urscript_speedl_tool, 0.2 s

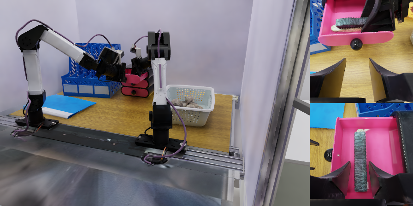R -130 336 1296, -85 44 27, 31 2 95, 40. L -184 331 1203, 35 32 88, 93 2 -38, 51. Camera 493, 0 36 93, 100 0 0

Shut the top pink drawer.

speedl(in_tool([0.110, -0.027, -0.079, 0.04, -0.10, 0.34]), a=5) # right
rq_move(133) # right
speedl(in_tool([0.000, 0.000, 0.000, 0.00, 0.00, 0.00]), a=5) # left
rq_move(104) # left
